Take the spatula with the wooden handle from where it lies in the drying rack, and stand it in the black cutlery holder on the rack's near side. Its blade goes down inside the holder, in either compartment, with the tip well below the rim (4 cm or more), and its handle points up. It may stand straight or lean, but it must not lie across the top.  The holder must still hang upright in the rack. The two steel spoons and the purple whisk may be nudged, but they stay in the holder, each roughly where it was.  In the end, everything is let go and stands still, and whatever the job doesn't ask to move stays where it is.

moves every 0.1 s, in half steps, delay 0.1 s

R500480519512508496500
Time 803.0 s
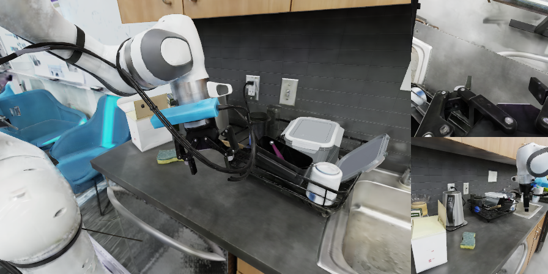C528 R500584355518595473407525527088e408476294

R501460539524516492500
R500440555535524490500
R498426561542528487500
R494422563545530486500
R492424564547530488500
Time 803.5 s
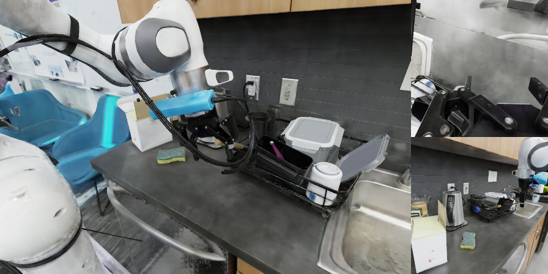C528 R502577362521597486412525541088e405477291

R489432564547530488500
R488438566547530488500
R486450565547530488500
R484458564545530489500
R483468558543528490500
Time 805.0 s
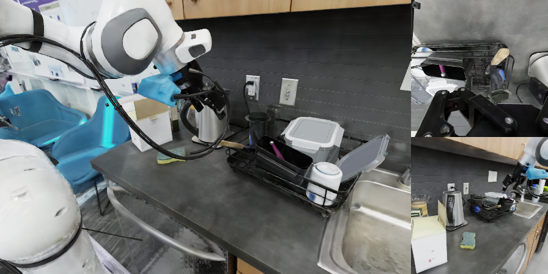C528 R502558388541586529438503578088e396484283

R492498502508508498500
R493500496506506499500
R496500492
R494500491
R494500491
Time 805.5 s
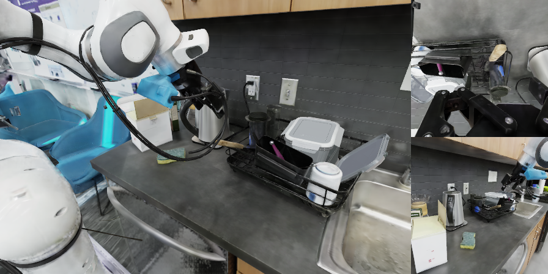C528 R502557389542585531439501580088e395484283

R494500494
R496500495
hold
hold
hold
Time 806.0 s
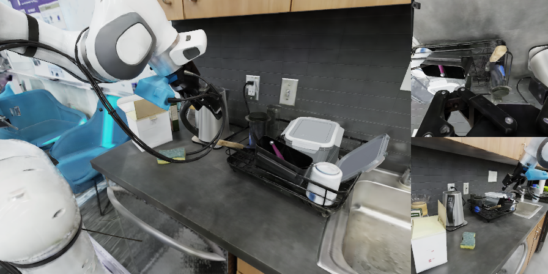C528 R501557388543585532441500580088e393485283

hold
hold
R510526514500502500465
R518552527501504498465
R521562530500504500469
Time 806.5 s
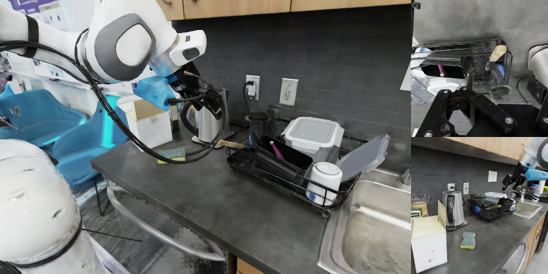C528 R501558389544584532441500581080e394484284

R526578534498506499478
R531584540498506499488
R535586542498506499500
R534588539496506499500
R532582535
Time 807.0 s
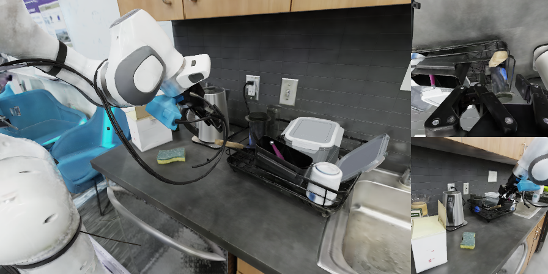C528 R505571394546583532445499583054e400478296

R529570533497502501500
R525556531
R523544527
R520534525
R517528521
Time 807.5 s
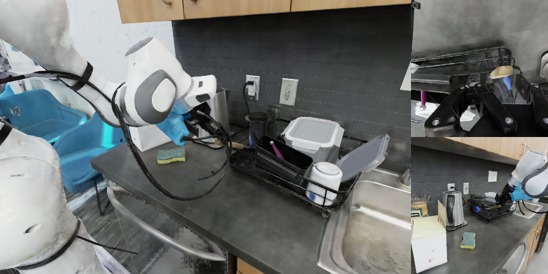C528 R508582397547583531447499585054e408473310

R516524520
R514522519
R512522518
R512522518
R510516518
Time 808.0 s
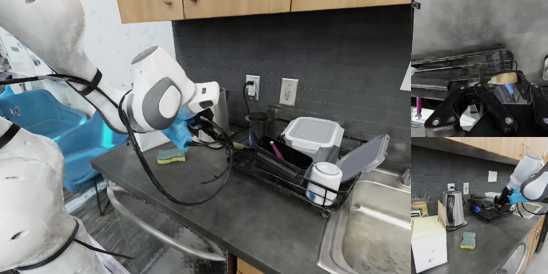C528 R510587398547583530447499585054e412472316

R508512517
R508506517
R506502516
R506500513
R506500513
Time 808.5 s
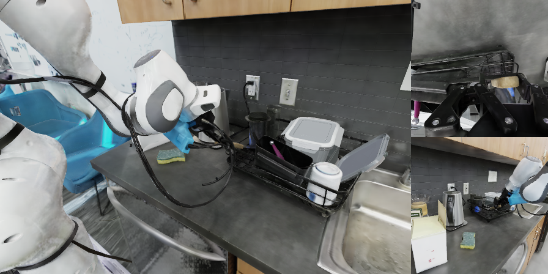C528 R510588399547583530447499585054e413472318

R505502511
R504502508
R503502502
hold
hold
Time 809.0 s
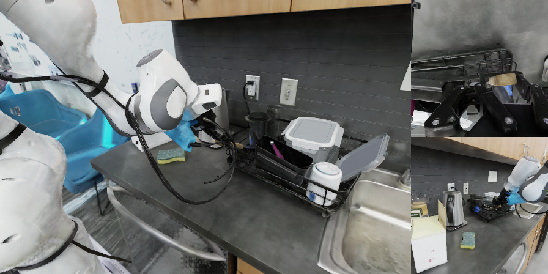C528 R511588401547583531446499584054e415472319

hold
R501500496
R501500496
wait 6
R498498499498500499460
R498498499498500499460
R498498499499500497460
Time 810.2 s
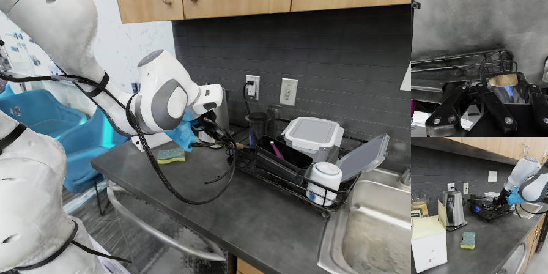C528 R511589401546583530446500584045e416472319

R498496499501500498460
R497496501501500498469
R497496501501500498473
R489484495497500505473
R479470488493500510473
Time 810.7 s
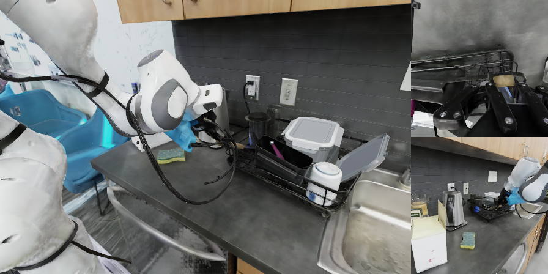C528 R511589400546583530446500584027e415472318

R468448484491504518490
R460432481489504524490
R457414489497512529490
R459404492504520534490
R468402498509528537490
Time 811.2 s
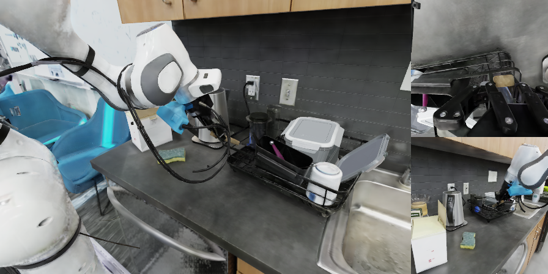C528 R507579397539589522453499588027e409473306

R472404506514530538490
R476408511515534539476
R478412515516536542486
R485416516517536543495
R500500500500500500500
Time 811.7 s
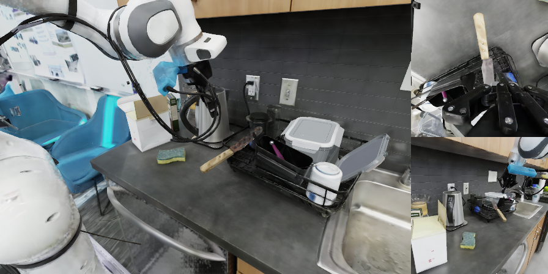C528 R503559395526594521476485596000e403476297

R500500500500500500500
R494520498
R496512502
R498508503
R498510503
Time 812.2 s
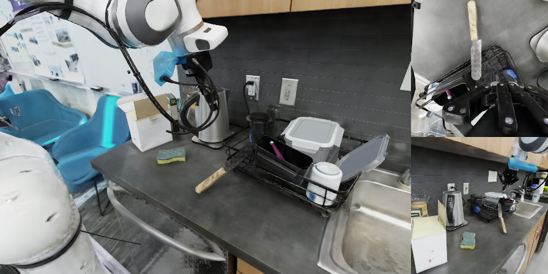C528 R503556395526594521479484597000e403477297

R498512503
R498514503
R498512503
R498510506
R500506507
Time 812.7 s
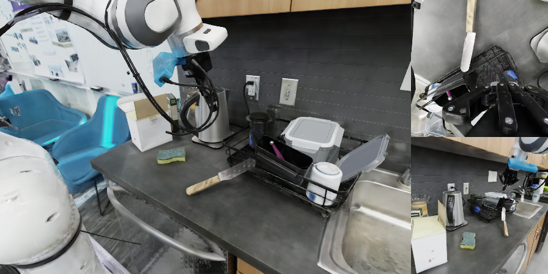C528 R503556394526594520480485597000e402477296

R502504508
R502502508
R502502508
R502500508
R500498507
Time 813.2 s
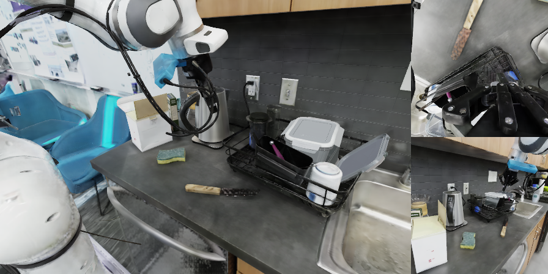C528 R503557394525595520480485597000e403476297

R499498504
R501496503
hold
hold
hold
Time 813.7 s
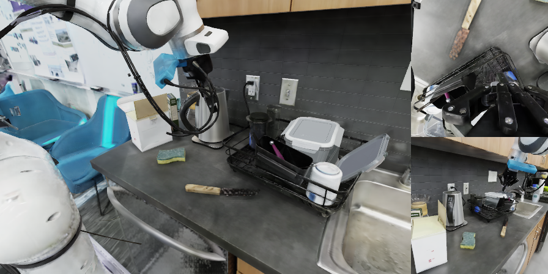C528 R503557395525594521479484596000e403476297

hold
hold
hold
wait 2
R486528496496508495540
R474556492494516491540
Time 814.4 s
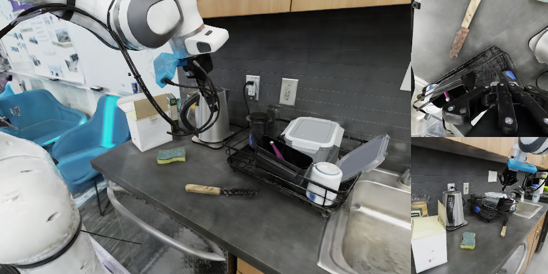C528 R503557395525594521479484596002e403476297

R472558491494518491540
R469574485490524486540
R473578475489528481536
R474586471488530478527
R470590469487532477518
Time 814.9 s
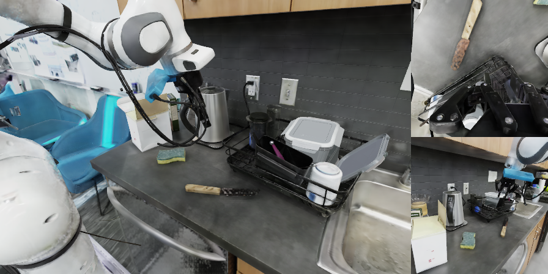C528 R496568396529594516487488598043e401476300

R471590467487532477509
R473588468488534475500
R475588469489532476500
R477584470489530476500
R482576473490528479500
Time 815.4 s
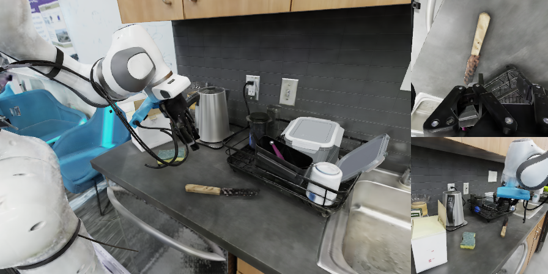C528 R488585394539592503503496600057e395477307

R488564475493524481500
R494552480494520484500
R498542482495516485500
R501534484497514486500
R503528485497512486500
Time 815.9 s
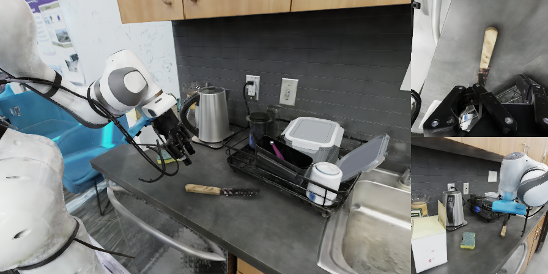C528 R483596392545589494515499599057e393478314

R503524485496510488500
R504522486496510488500
R504520486498508489500
R504520486498508489500
R506516487498508489500
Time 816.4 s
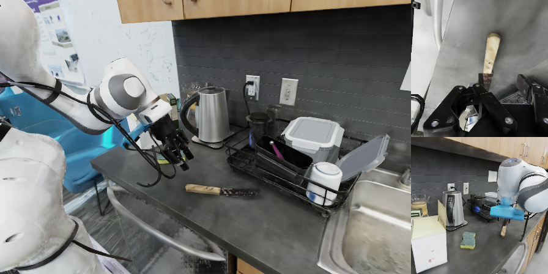C528 R482600391546588490519501598057e393478318

R509512489498506489500
R512508489499504490500
R514504490499502490500
R513502492498502492500
R511502490498502492500e498500506
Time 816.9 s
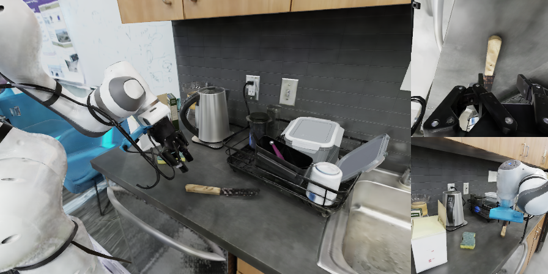C528 R481601390547587489521501598057e393478319

R510502492500502493500
R506502494
R503502495
hold
hold
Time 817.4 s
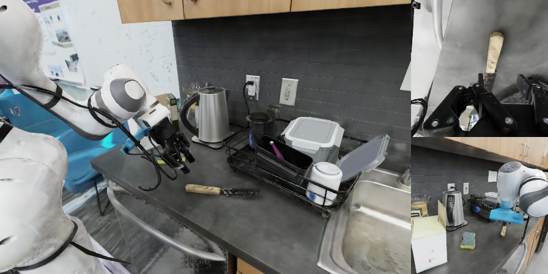C528 R483602389550586488522501598057e393478320

hold
hold
R504522498
R507546497
R511572495502502501500
R509582497
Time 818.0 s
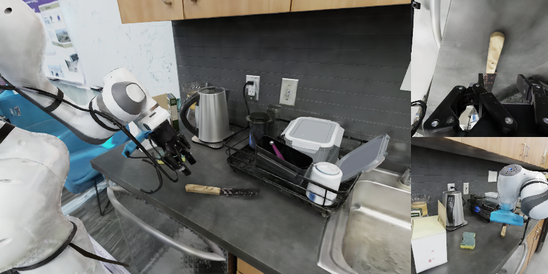C528 R484604389552585489521500598057e393478323

R506568499502504504500
R504558505502504504500
R503546509
R506538513
R505522515e531498530
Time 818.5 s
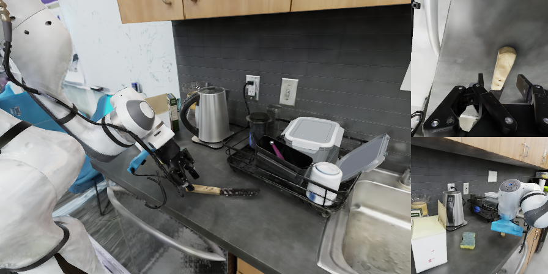C528 R485617386551585488523500597057e399478336

R508516517e531498525
R507514519
R506516520
R506512520
R506510520
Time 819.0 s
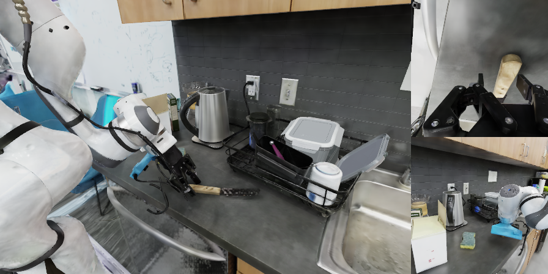C528 R486621386551585487523501597057e402479341

R508508520
R508510520
R508504520
R508498520
R505498518
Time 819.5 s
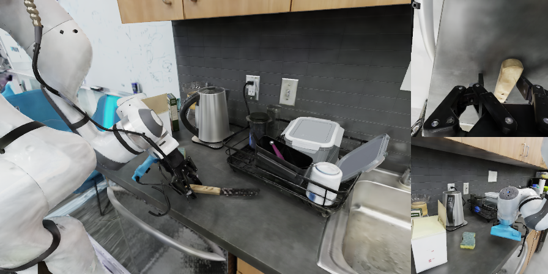C528 R487624386551585487524501597057e404480345

R500500500500500500500
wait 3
R499496504
R502494508501500498500
R502494511501500498460
R503494514501500498460
R502494511499500497460
R499496504499500497460
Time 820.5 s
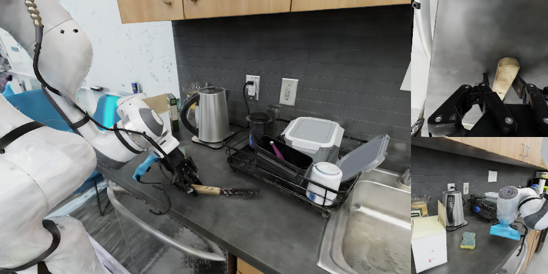C528 R487623387551585488523500597039e404480345

R500498500498502499465
R498500499498502499474
R498500499498502499474
R498500499498502499474
hold
hold
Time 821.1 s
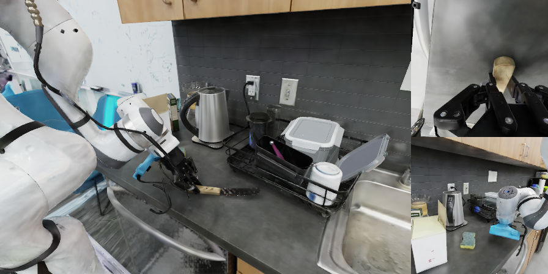C528 R487623388551585488524499597026e404480345

hold
hold
hold
hold
hold
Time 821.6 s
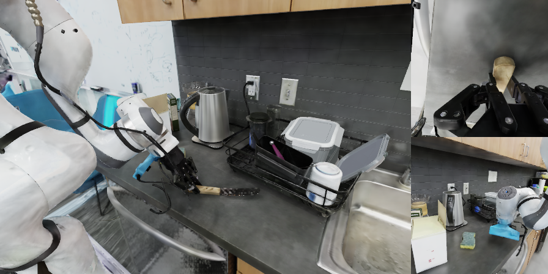C528 R487623388552585487524500597026e403480344

R495484497502500501490
R492468495504500505490
R484446495507500507490
R482434498510500514490
R477418502515500522490
R473406504519500529490
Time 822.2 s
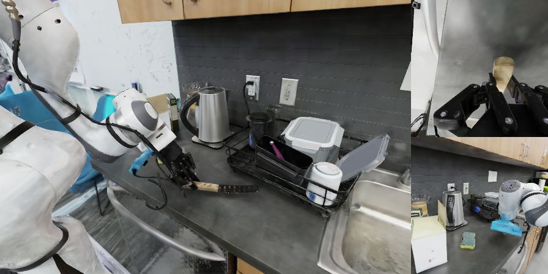C528 R486616386549586488527498596026e402477333

R475390505524500533490
R479376503527500535490
R483368501530498534490
R486366496532498535490
R492364495532498535490
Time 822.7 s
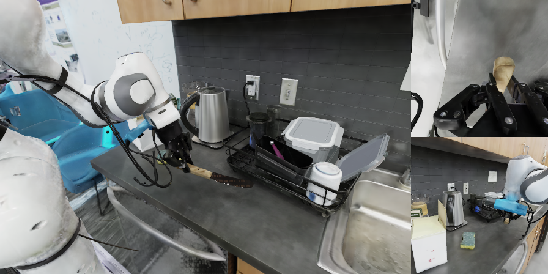C528 R481598386529596499534491594026e400476308

R498364496534500536490
R507362497535500537490
R513364499534500539490
R522364500534500539490
R529366503534502539490
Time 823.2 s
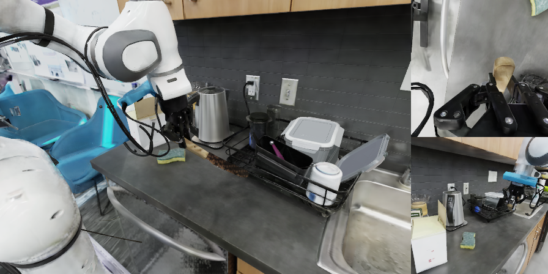C528 R481575385507598516541483590026e397480290

R539368502536502540490
R545372501536502540490
R553376499534502539490
R559380498533502541490
R567386496533504541490
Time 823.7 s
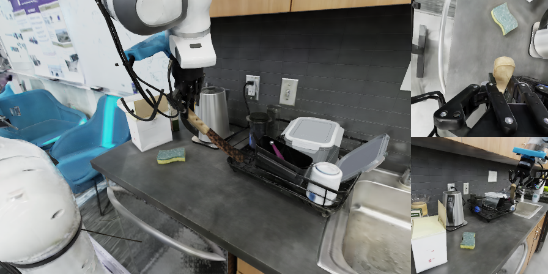C528 R485554384487593534549477584026e400481286

R575390495533504541490
R588398493531504540490
R599404491532506538490
R610420493527506535490e612468552
R618436496525506531490
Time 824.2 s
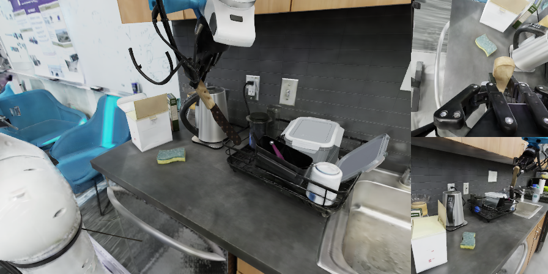C528 R494532382465577553559475576026e411477290

R604458499517504521490
R609472502515502517490
R609482502512502515490
R597488502511502512490
R597496499509504508490
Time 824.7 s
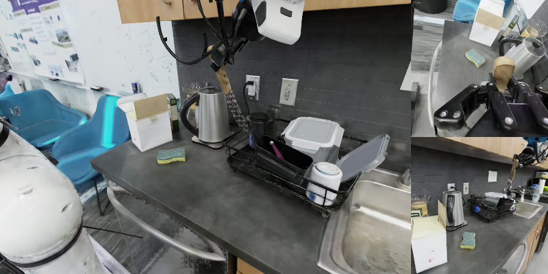C528 R507523383454564562565476572026e426473298

R590500497508504505490
R585500494507504504490
R579500492507504504490
R566502491504504501490
R557510490
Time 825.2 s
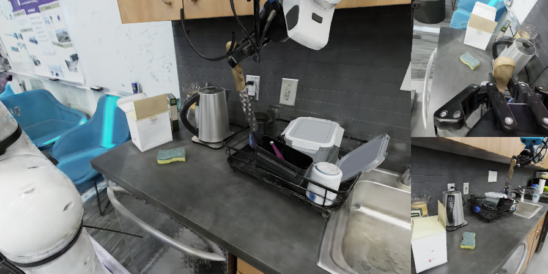C528 R516522384451558565567477571026e435472307

R551514488504504498490
R548516486
R546520485
R546520485503504499490
R546520485
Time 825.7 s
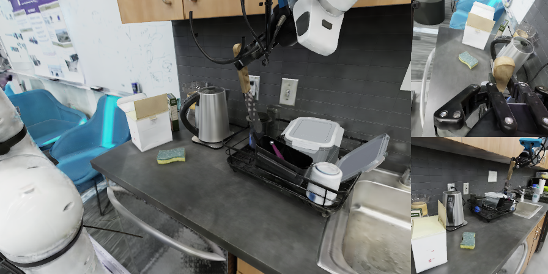C528 R519524384450557565567477571026e439473310

R543516485
R540512486502504497490
R536508485502504497490
R534504484502506497490
R534504484502506497490
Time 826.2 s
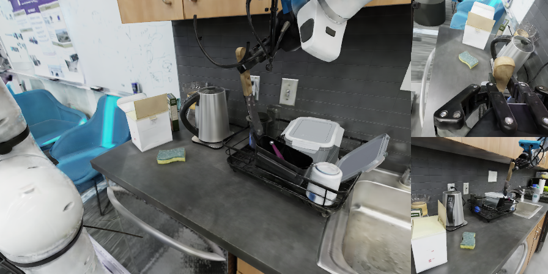C528 R521526385449556565567478571026e441473312

R534504484502506497490
R529506485502504497490
R520506492
R508504498
hold
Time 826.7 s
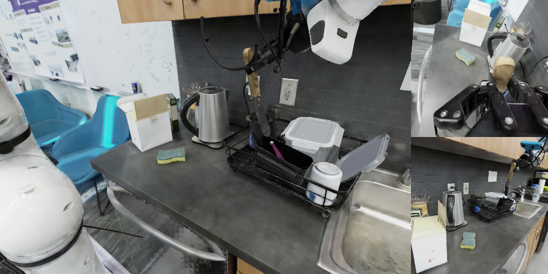C528 R525526382452556567568476569026e442473313

hold
hold
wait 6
R501520503
R503540507498502499490
R505560511498502496490
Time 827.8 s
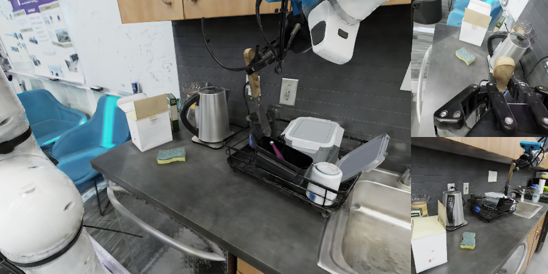C528 R525527382451556567568476569026e443473314

R508576513496502495490
R507580514496502492490
R505580515495502489490
R503576514494502487490
R500572512494502487490
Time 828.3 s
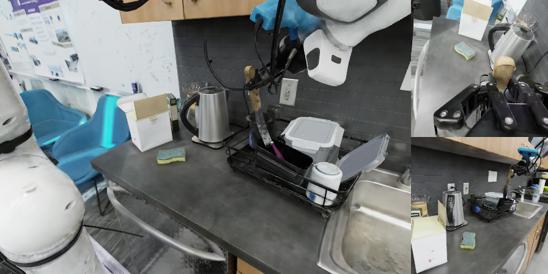C528 R526537384453558567568476569026e444473315

R496554507495500489490
R495550504493500488490
R496548502493500488490
R496546499493500488490
R494538498494500491490
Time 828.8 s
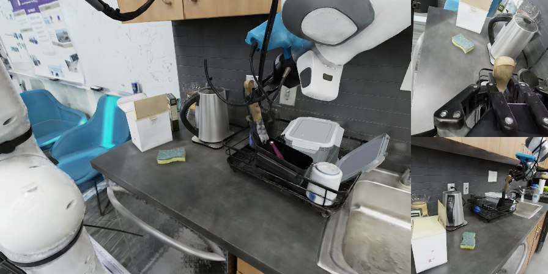C528 R527546387456560566568474569026e444473316

R492534497494498491490
R494532498494498491490
R494532498495500489490
R494534498495500489490
R494534498494500491490
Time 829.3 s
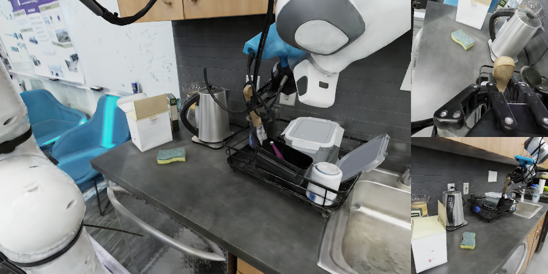C528 R527550387457562566568473569026e443473316

R492528497494498491490
R492522497496498492490
R492518497496498492490
R492516497494498494490
R492514495494498494490
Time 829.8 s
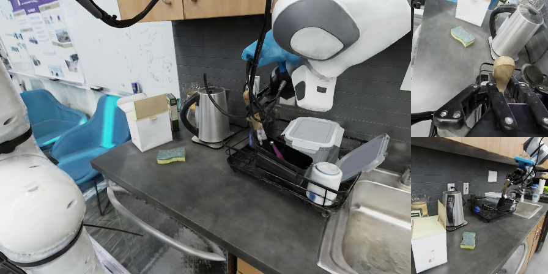C528 R527552388458563566567473569026e443473316

R492514495494500494490
R492510497496500495490
R492502497
R495498497
R498496496
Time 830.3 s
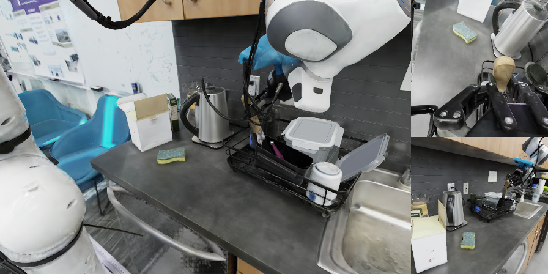C528 R526554387459565564566473570026e443473316

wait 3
R503502499
R503502499
R503502499
R503502499
R503502499
hold
hold
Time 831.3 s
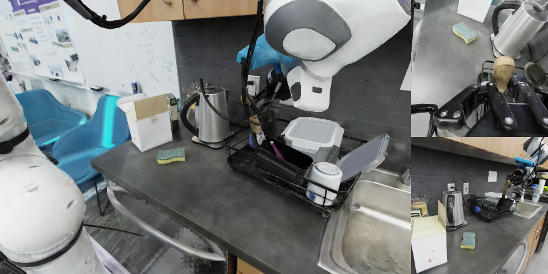C528 R526554387460565564566472570026e442473314

hold
hold
R502502501500500500540
R503500499500500500540
R503498499500500500540
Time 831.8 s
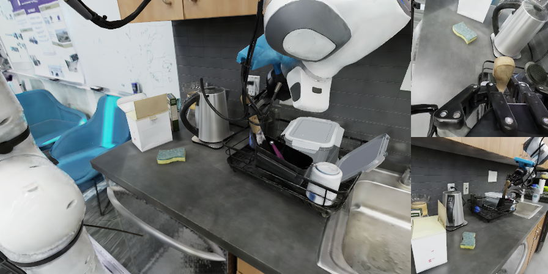C528 R526554387460565564566473570030e442473314

R503498499500500500540
R510484485500500500540
R516472472500500500536
R526452450500498500527
R530436433502498501518
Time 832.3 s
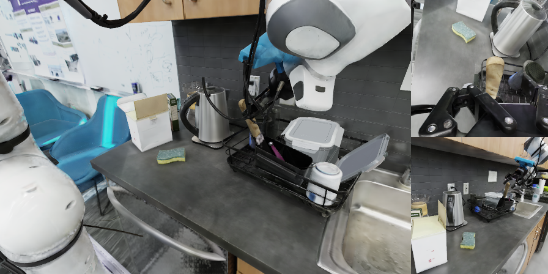C528 R527552385461566564567472569075e442473314

R532430425501498503509
R533432424
R522456448
R511478472
R504496491496494502500
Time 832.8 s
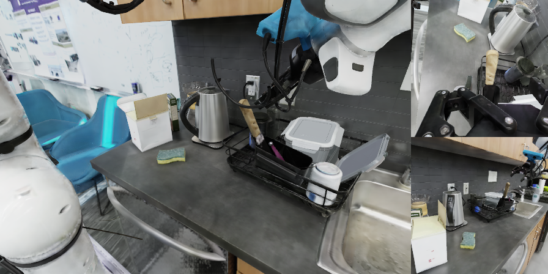C528 R533541373462565566568471568088e442473313

R499502497496494502500
R498502499497494501500
hold
R497496498
R498496499
